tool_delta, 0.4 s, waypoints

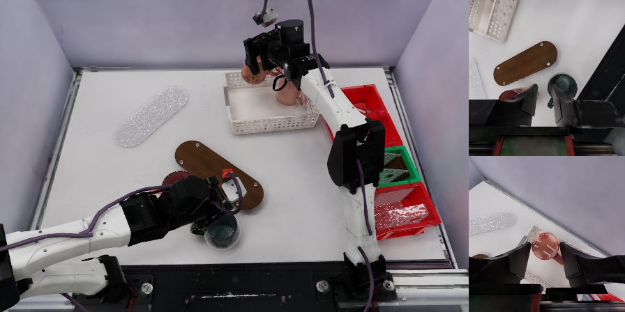R 68 722 775, -50 40 77, 83 -6 56, 65. L -44 807 347, 59 62 51, 50 21 -84, 35. Camera 946, 0 86 52, 100 0 0

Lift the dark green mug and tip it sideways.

R502502498500501501459 L490502502499497502501
